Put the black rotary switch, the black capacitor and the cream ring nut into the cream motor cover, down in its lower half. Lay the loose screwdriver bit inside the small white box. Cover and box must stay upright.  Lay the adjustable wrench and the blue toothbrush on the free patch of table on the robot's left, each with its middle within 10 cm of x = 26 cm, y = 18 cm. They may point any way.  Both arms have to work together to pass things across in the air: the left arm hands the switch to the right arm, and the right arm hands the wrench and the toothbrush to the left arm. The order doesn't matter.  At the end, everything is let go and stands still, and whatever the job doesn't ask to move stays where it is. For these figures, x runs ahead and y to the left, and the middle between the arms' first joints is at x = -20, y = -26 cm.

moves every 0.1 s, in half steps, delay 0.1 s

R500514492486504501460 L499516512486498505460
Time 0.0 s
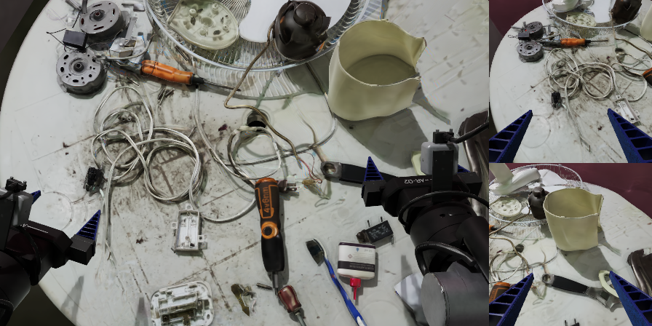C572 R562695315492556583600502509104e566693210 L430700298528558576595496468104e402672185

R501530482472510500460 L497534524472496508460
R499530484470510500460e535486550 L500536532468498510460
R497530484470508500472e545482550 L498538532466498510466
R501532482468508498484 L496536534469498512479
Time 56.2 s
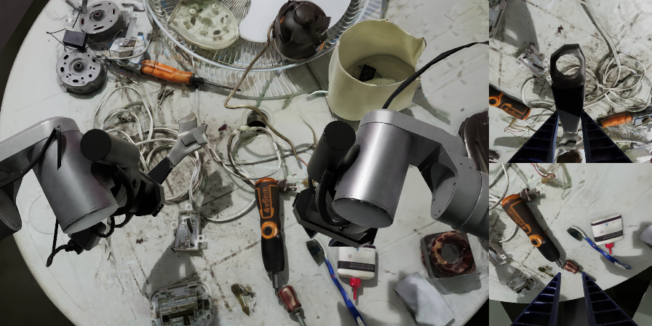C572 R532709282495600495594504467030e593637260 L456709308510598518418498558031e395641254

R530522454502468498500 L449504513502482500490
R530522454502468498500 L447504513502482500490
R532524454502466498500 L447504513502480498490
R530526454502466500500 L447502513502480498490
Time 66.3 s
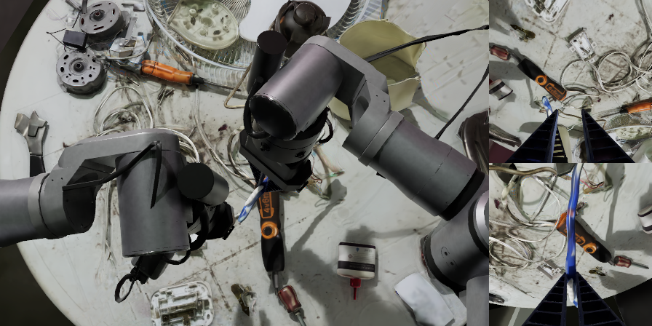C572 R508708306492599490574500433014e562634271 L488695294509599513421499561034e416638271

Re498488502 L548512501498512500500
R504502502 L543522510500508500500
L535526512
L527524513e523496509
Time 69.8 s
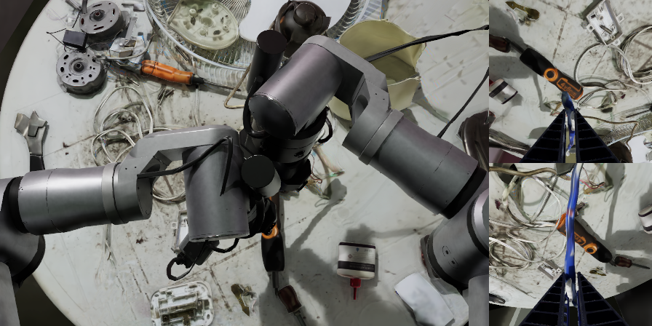C572 R508708306492599490574500433025e562633271 L501707299510599511425500566014e428641275

L504500496
L502500496
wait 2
R509482510
R517464519
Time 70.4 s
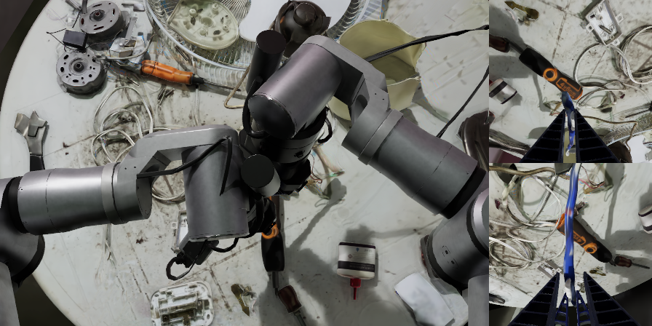C572 R508707306492599490574500433034e562632271 L501707299510599511425500567014e428641275

R531444526
R546434528
R555438517
R556446505
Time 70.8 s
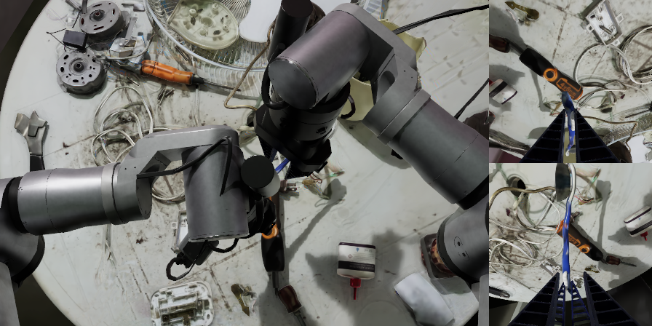C572 R517694310492599490574500433034e565626271 L501707298510599511425500567014e428641275

R546460497
R534468498
R518484499
R506494502e506486498
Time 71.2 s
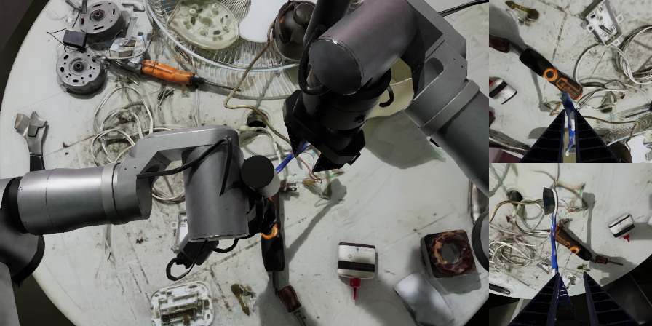C572 R524688310492599490574500433034e571622270 L501707298510599511425500567014e428641275

Re502490500
R506500502
hold
hold
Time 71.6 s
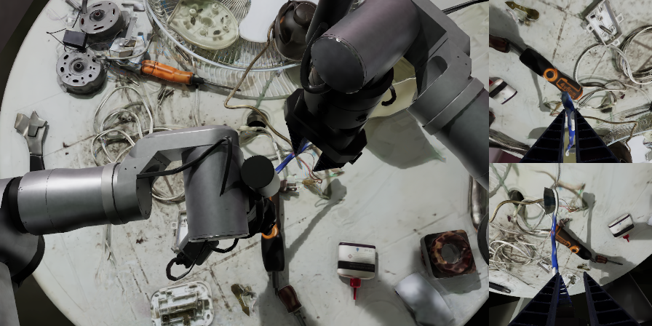C572 R524688310492599491574500433034e571621270 L501707298510599511425500567014e428641275

hold
hold
L496502504500498500490e496502498
L483512513498488496490e479512491
L459524524497474490490e455526478
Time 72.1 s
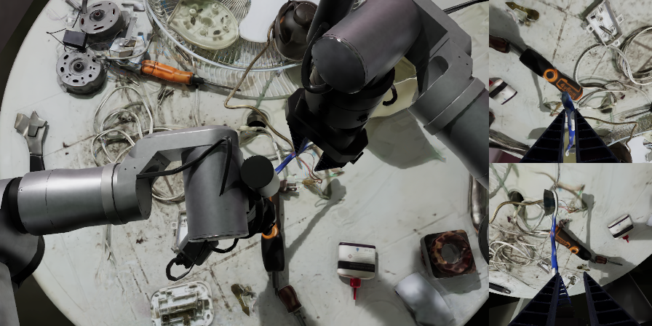C572 R524688310492599491574500433034e571621270 L500707299511599511424501565014e426642274

L432536534497464486490e432534464
L410546537497456486490e419536448
L384554538499450488490e412534435
L360556532502448492490e408528423
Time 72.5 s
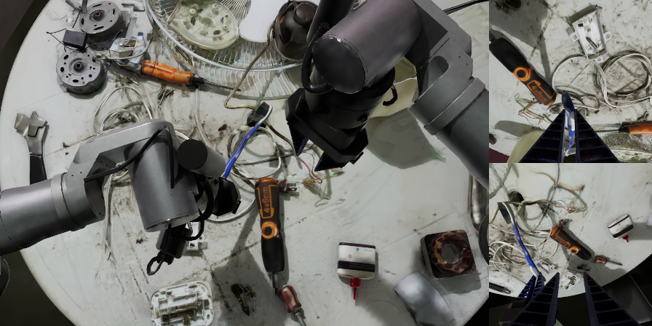C572 R524688310492599491574500433034e571621270 L481717307517597515408510537014e410648263

L337556521502448498490e411516415
L326552509504450502490e417502410
L322544500506454508490e427490412
L331532489507462510490e440482419
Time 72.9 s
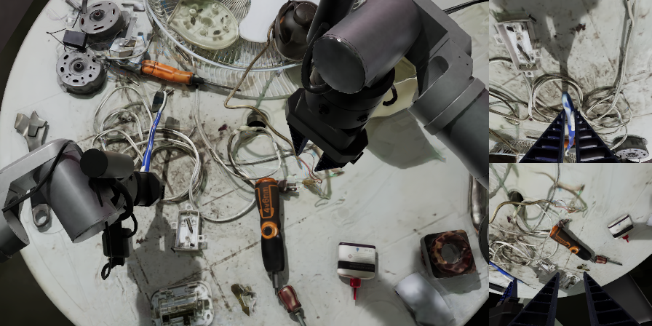C572 R524688310492599491574500433034e571621270 L450726311510597522401509505014e395650248

L351520482507470512490e452474429
L375512481507478512490e463472444
L411506483505486510490e476476459
L447502489502492506490e487486479
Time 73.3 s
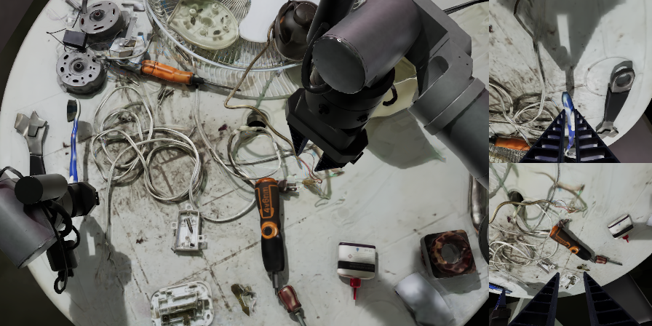C572 R524688310492599491574500433034e571621270 L420730307497596528401502485014e385645235

L482498497e496496492
L496498502
hold
hold
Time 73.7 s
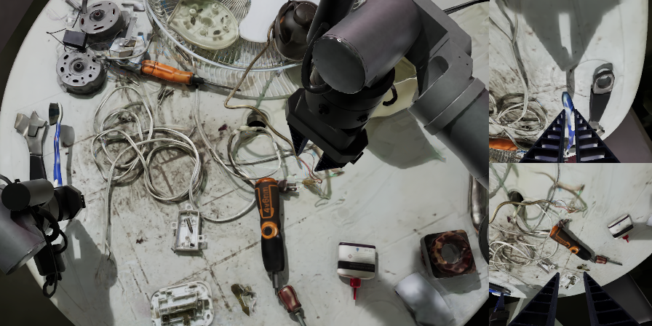C572 R524688310492599491574500433034e571621270 L416730306495596528402500482014e384644232

hold
L500522502
L500546504
L500550498
L498542498498498502490e517554487
L498530498e517554483
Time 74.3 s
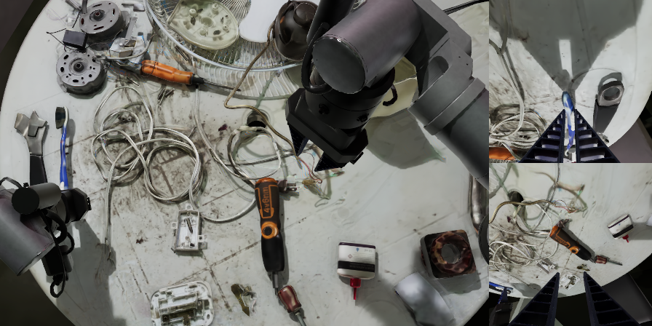C572 R524688310492599491574500433034e571621270 L416739307494596529401499483014e386650232

L500520498
L494508502500500500518
L498504500500500500518
L498502498500500500514
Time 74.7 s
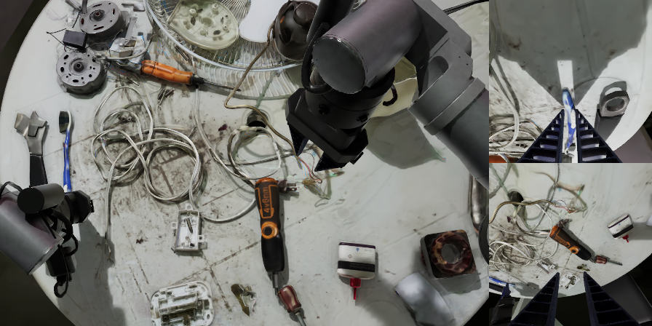C572 R524688310492599491574500433034e571621270 L416741307494596528402499483030e388656230

hold
hold
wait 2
L500480500
L500460500
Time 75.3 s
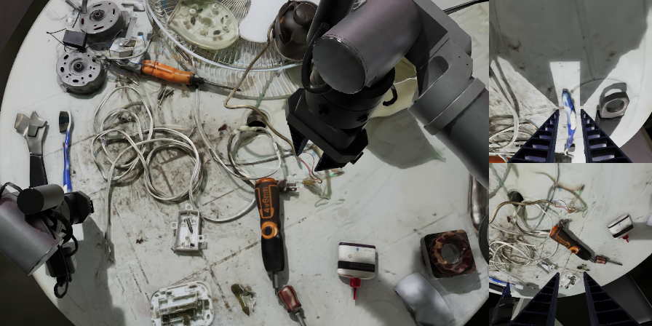C572 R524688310492599491574500433034e571621270 L416741306494596528402499483031e387655229

L500432498e491490486
L502414494e489486485
L504410494
L502410494
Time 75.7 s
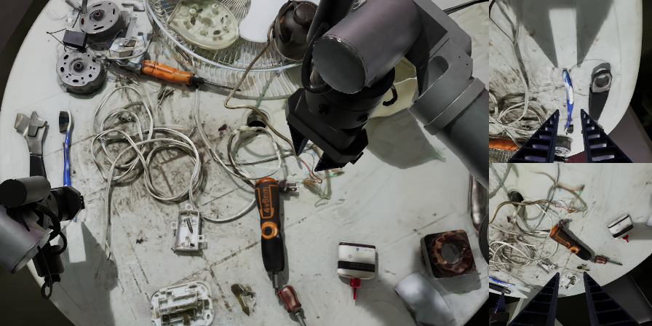C572 R524688310492599491574500433034e571621270 L416727305494596528402499482031e385652228

L502428494
L500446496e498496494
L500474496e502512494
L504492500
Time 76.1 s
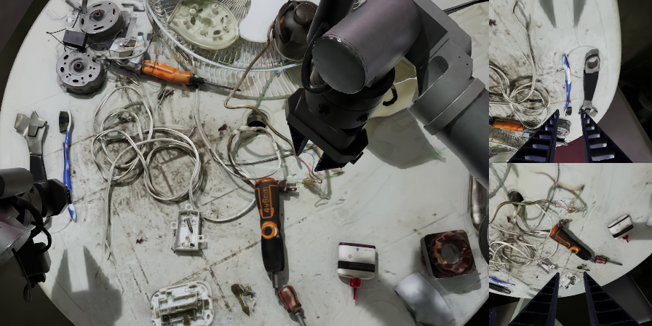C572 R524688310492599491574500433034e571621270 L415713304494596528402499482031e383646228

hold
hold
hold
hold
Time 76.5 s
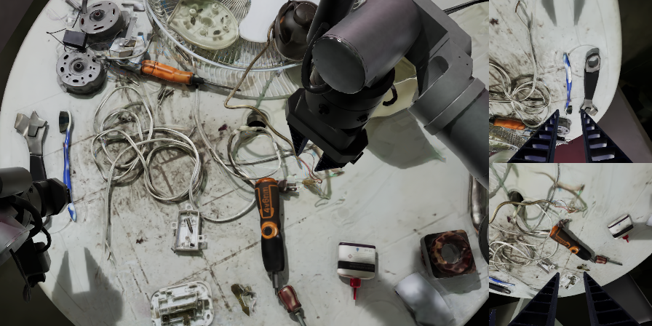C572 R524688310492599491574500433034e571621270 L416713304494596528402499482031e383646227

hold
hold
hold
hold
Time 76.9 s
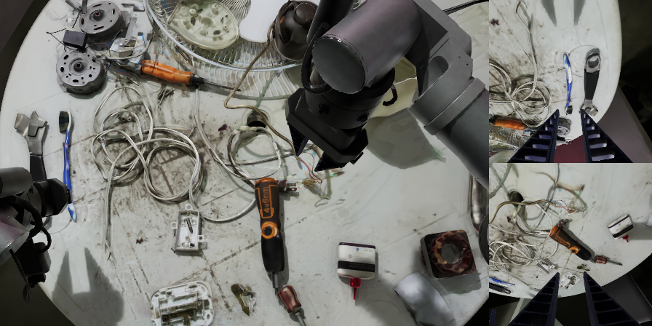C572 R524688310492599491574500433034e571621270 L416713304494596528402499482031e383646227

hold
hold
hold
hold
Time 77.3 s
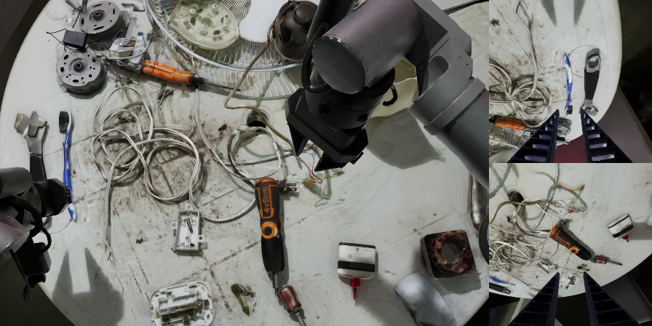C572 R524688310492599491574500433034e571621270 L416713304494596528402499482031e383647227

done
